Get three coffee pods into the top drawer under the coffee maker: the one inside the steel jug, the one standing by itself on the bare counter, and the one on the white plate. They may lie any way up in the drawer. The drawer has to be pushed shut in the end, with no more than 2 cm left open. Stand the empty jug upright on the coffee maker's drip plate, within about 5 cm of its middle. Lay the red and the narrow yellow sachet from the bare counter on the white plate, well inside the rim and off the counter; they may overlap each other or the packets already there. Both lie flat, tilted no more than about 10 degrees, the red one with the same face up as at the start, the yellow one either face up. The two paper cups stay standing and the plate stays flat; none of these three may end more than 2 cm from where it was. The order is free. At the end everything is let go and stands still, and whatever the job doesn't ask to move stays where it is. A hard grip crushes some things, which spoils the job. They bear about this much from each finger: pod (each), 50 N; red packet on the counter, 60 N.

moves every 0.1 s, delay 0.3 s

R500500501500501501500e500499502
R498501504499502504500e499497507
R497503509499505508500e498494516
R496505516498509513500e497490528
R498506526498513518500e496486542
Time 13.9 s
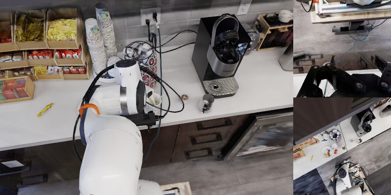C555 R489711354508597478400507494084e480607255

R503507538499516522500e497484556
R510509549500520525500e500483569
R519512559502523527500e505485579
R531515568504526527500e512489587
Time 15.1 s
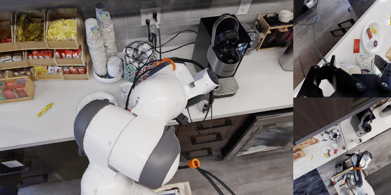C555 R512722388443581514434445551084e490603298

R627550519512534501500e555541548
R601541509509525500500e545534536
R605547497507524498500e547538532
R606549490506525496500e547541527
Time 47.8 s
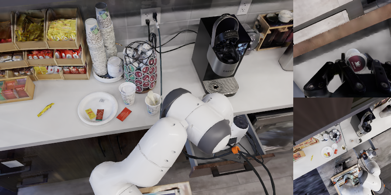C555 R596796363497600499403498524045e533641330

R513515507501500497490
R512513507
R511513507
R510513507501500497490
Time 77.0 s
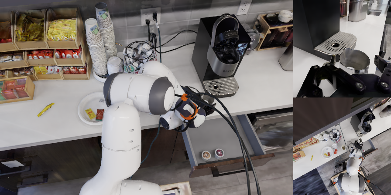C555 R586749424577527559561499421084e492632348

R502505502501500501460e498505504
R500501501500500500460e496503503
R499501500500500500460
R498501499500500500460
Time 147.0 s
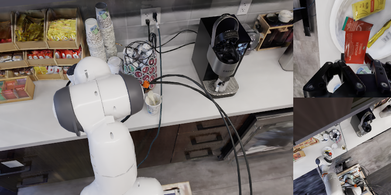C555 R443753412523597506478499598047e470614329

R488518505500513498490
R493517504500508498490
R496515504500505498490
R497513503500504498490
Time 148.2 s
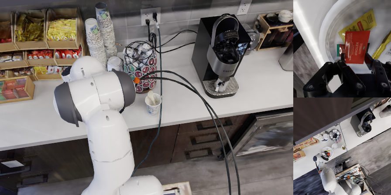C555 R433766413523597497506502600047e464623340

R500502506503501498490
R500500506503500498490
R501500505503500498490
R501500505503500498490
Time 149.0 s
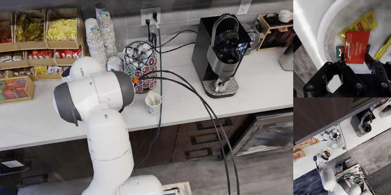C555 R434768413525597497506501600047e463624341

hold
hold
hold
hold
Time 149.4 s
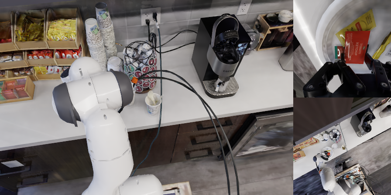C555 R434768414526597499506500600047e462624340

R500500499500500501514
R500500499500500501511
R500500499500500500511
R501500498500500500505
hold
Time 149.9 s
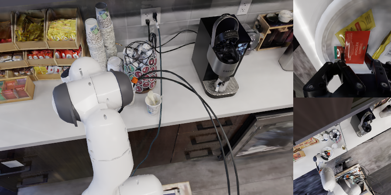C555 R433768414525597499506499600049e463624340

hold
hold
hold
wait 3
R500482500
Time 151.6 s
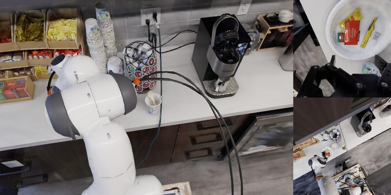C555 R432742412525597502507496600084e466613326

R501496490495499501500
R500495493496500501500
R500495496
R500495498
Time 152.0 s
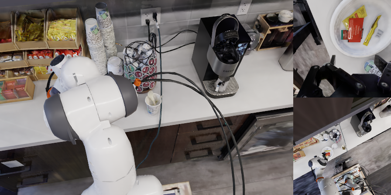C555 R433741409525597501507497600084e467611323

R499497500
hold
hold
hold
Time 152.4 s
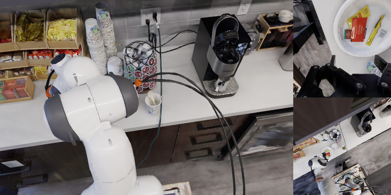C555 R433740407525597498507500600084e467611322

hold
hold
hold
hold
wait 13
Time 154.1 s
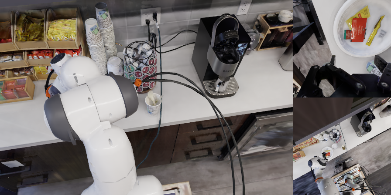C555 R433740407524597498507500600084e467611323

done
